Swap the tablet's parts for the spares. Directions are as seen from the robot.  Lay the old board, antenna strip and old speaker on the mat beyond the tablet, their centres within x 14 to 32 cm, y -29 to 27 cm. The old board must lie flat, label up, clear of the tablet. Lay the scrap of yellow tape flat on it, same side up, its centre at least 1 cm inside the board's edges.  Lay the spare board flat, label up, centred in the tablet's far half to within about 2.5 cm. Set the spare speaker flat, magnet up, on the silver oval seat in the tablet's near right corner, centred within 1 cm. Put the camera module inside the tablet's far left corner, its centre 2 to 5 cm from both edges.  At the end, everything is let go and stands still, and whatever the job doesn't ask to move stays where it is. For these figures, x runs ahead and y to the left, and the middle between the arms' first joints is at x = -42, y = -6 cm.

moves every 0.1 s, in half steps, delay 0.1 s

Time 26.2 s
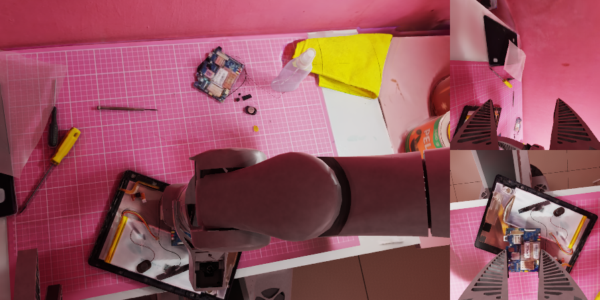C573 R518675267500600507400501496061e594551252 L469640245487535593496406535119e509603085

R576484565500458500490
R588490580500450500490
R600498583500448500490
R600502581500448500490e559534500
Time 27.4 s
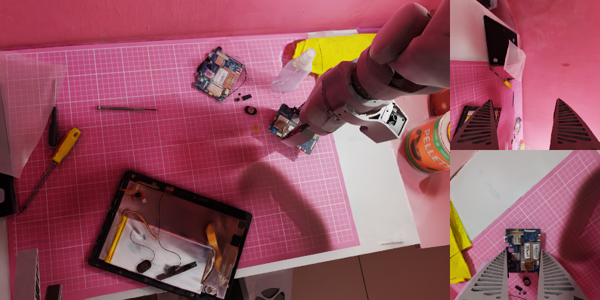C573 R565677308493600506449502414061e619559251 L469640245487535593496406535119e509603085

R525518522500482502490
R501516508
R502516500
R502514500
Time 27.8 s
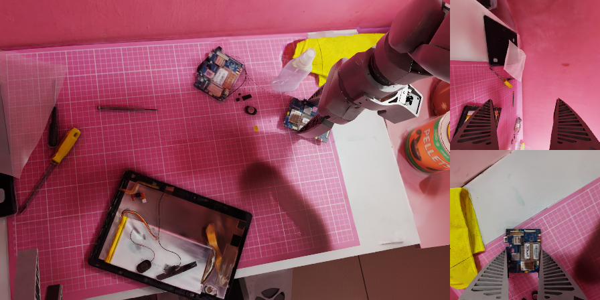C573 R573681313493600504464501407061e621560251 L469640245487535593496406535119e509603085

R502510500500498500514
R502508502500498500511
R504506501500500498509
R504506499
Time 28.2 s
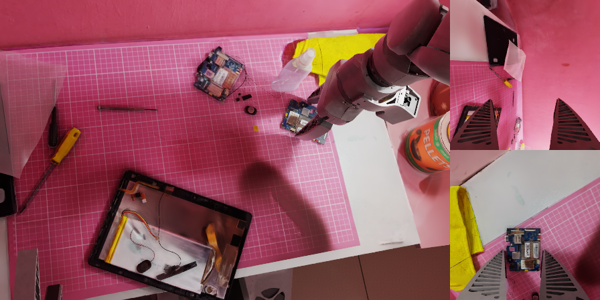C573 R573682313492600504464501407071e621561251 L469640245487535593496406535119e509603085

R504506499
R502506498
R502504498
hold
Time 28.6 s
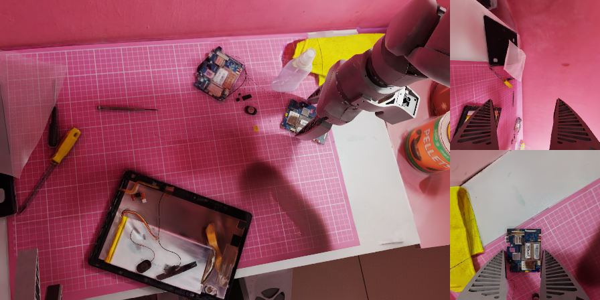C573 R573683313493600504464502407071e620561251 L469640245487535593496406535119e509603085

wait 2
R500492500
R500484500498500500500
R498468489498496500460
R499456484500492498460
R478456464500484498470
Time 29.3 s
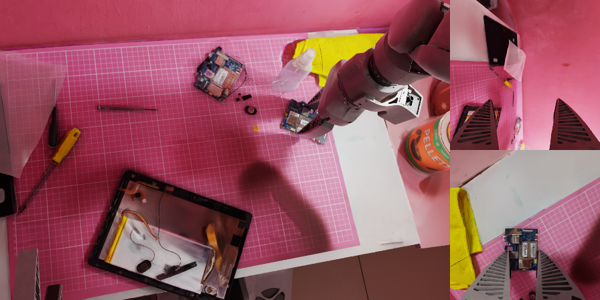C573 R573680311493600503466500406039e620559251 L469640245487535593496406535119e509603085

R460460451501480496495
R424474471501472494500
R391484496499466494500
R396498517501470494500
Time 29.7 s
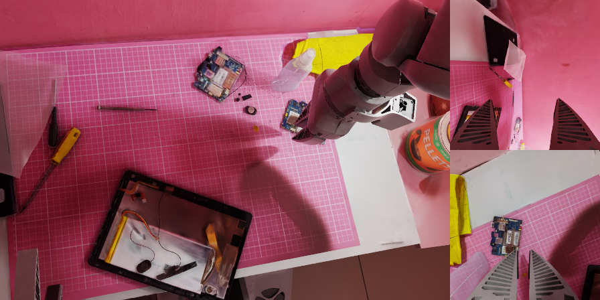C573 R563674304496600501480500402021e616553251 L469640245487535593496406535119e509603085

R414512520501476494500
R447522515500484498500
R468530507500490500500
R491526503
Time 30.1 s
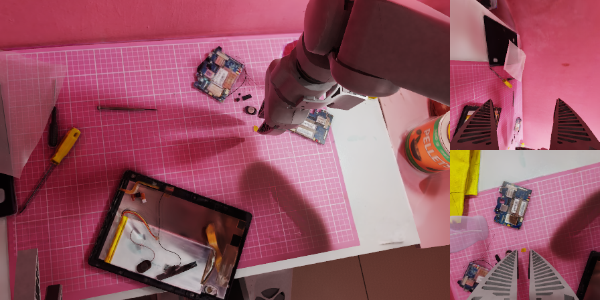C573 R549676307499600501495501400021e601557253 L469640245487535593496406535119e509603085

R496520499
R498510502
R499504504
R499500506
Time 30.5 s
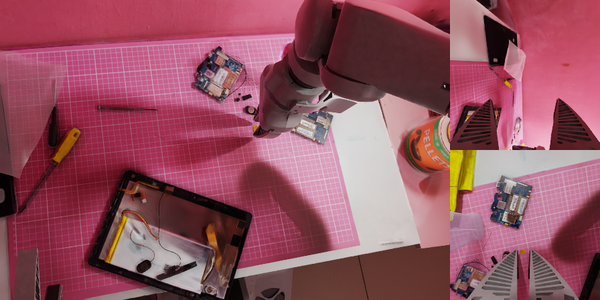C573 R548680307499600500495500400021e600560254 L469640245487535593496406535119e509603085

R499500504
R499500504
R499500504
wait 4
R500504500500500500495
R500508500498500500495
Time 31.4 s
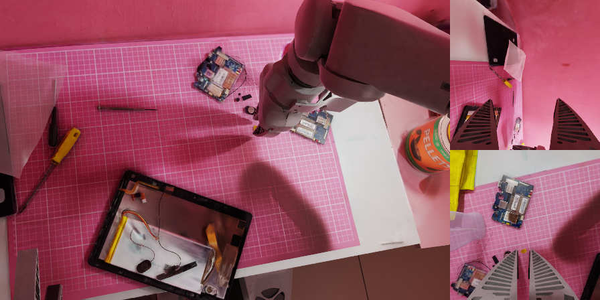C573 R548680307499600501496501400020e600560254 L469640245487535593496406535119e509603085

R500514500498500500495
R498516500
R498514498
R500512498
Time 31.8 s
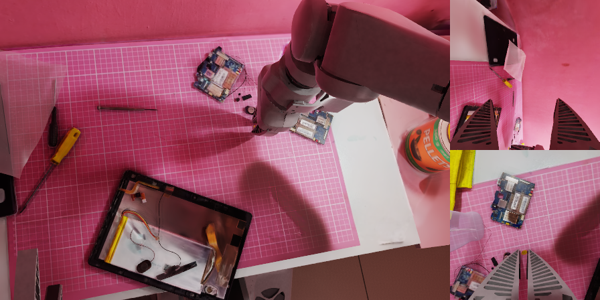C573 R548682308499600500496500400013e599562254 L469640245487535593496406535119e509603085

R500510500
R502508502
R500504502
hold
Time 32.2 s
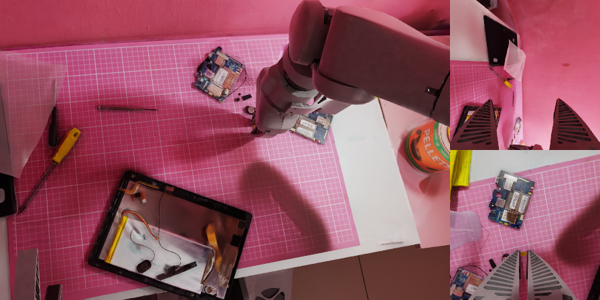C573 R548684307499600500496500400013e599563254 L469640245487535593496406535119e509603085

R502502500500500500495
R502502500500500500495
R500502500500500500495
R500502500500502500495
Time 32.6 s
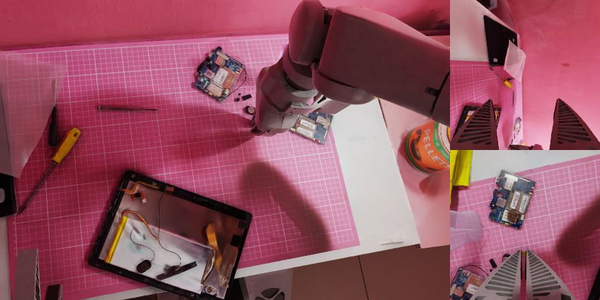C573 R548684308499600500496500400007e599563254 L469640245487535593496406535119e509603085

R500502498500502500495
R500500498500500500495
R500498500500500500509
R500496500
R500486498
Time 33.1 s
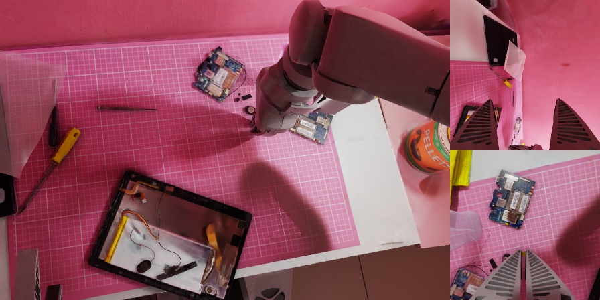C573 R548684308499600500496500400007e599563254 L469640245487535593496406535119e509603085

R502478498
R502472500
R502470500502502498500
R502480498
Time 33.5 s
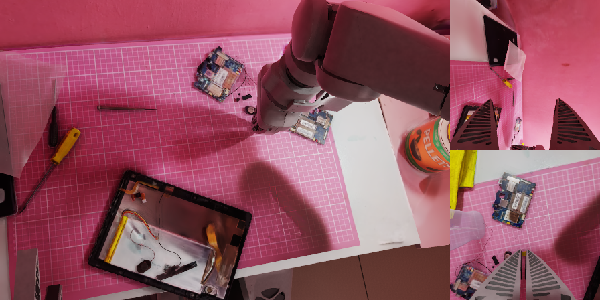C573 R548681308499600501497501400007e599561254 L469640245487535593496406535119e509603085

R500488498
R498494498
R498494500
R498494500
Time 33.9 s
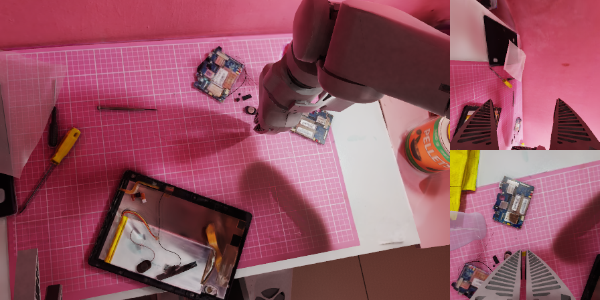C573 R548679308500600501496501400007e599559254 L469640245487535593496406535119e509603085

R498494500
R498496500
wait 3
R507490495500504500500
R514484490498506500500
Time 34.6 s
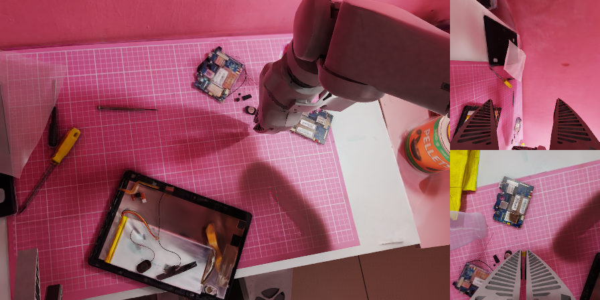C573 R548678307500600501495501400007e600558254 L469640245487535593496406535119e509603085

R534476481500514500500
R549474472500520500500
R573486478500526500500
R587500490500530500500
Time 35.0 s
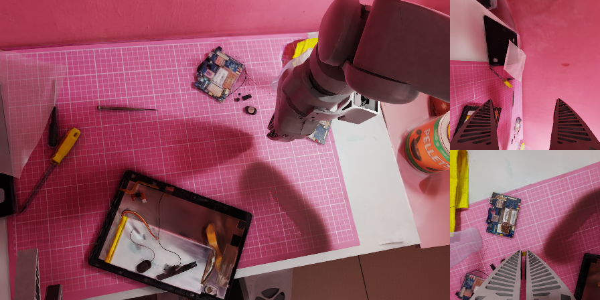C573 R555675303499600500484500401007e606554253 L469640245487535593496406535119e509603085

R585514516500532500500
R575520539500530500500
R554528541500524498500
R540530529500518498500
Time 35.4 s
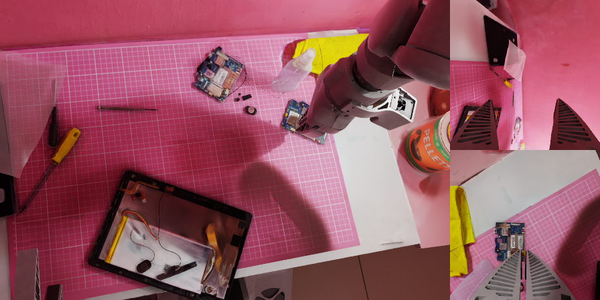C573 R569676308499600501465501406007e615555252 L469640245487535593496406535119e509603085

R520530511498508500500
R513528504
R504522501
R502516500
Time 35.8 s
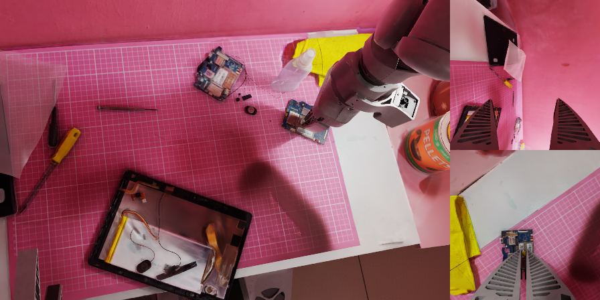C573 R573680310499600501459500409007e615559252 L469640245487535593496406535119e509603085

R502510500500500498515
R502506502502500498515
R502506500500500500510
R501504496
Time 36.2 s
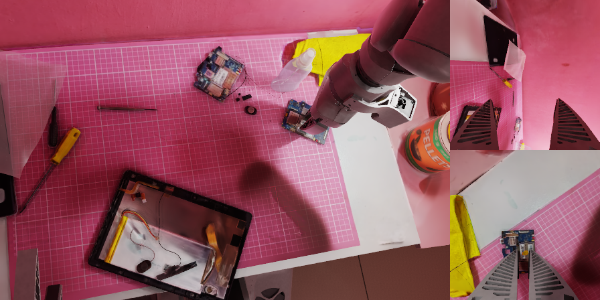C573 R573681311499600501459501409020e614560252 L469640245487535593496406535119e509603085

R502504498
R502504502
R502504502
hold
